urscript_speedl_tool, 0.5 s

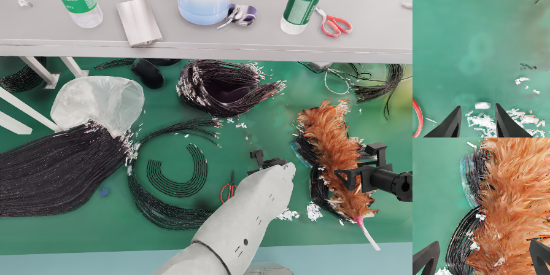R 504 590 158, -13 85 51, 97 0 24, 89. L 226 725 143, -1 100 6, 98 0 21, 33. Base. Camera 758, 4 91 41, 100 -4 0

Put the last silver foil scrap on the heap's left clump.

speedl(in_tool([0.000, 0.000, 0.000, 0.00, 0.00, 0.00]), a=5) # right
rq_move(1) # right
speedl(in_tool([-0.002, 0.003, 0.003, -0.01, 0.00, 0.00]), a=5) # left
rq_move(158) # left
set_base([0.000, 0.000, 0.000])
